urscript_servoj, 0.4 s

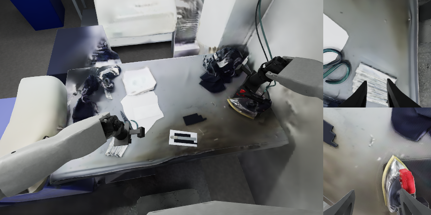R joints -52 -67 77 83 -44 -43 31, 589 -435 225, 21 17 -96, 67 -75 1, 58. L joints 42 53 -82 -101 -1 36 50, 431 173 136, -2 -19 -98, -99 10 0, 25. Torso joints -64. Base. Head -8 61. Camera 170 50 903, 48 -7 -88, -14 -99 0
servoj([-0.9059, -1.1666, 1.3502, 1.4525, -0.7644, -0.7578, 0.5368]) # right
rq_move(91) # right
servoj([0.7357, 0.9327, -1.4280, -1.7631, -0.0222, 0.6273, 0.8772]) # left
rq_move(184) # left
set_torso([-0.064])
set_base([0.000, 0.000, 0.0000])
set_head([-0.1473, 1.0585])

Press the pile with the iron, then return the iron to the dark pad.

servoj([-0.8836, -1.1766, 1.3201, 1.5138, -0.8292, -0.7991, 0.4585]) # right
rq_move(85) # right
set_base([0.000, 0.000, 0.0004])
set_head([-0.1473, 1.0600])
